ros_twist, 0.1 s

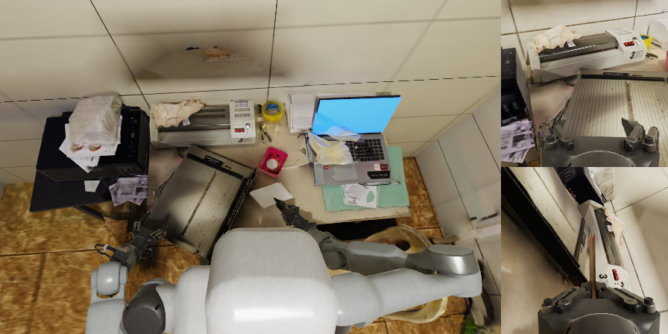R 372 -123 136, 73 61 -29, 46 -13 88, 7. L 298 335 171, 82 -25 -51, -31 -95 -2, 80. Camera 41 -11 1234, 40 -1 -92, -1 -100 1

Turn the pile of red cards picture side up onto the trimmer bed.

right_twist: {linear: {x: 0.138, y: 0.218, z: 0.076}, angular: {x: 0.56, y: 0.28, z: 0.39}}
right_gripper: {position: 0.000}
left_twist: {linear: {x: -0.014, y: -0.045, z: -0.004}, angular: {x: -0.15, y: -0.37, z: -0.40}}
left_gripper: {position: 0.061}
